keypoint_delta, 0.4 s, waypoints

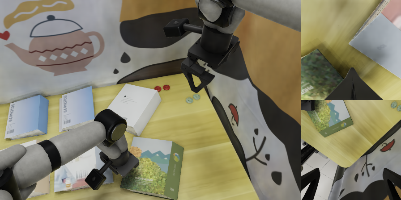R 124 426 408, -3 100 -1, 58 3 81, 89. L -90 774 335, -1 100 0, -74 0 67, 0. Camera 791, 0 78 62, 100 0 0

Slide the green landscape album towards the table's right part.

L525500488502500501500500499
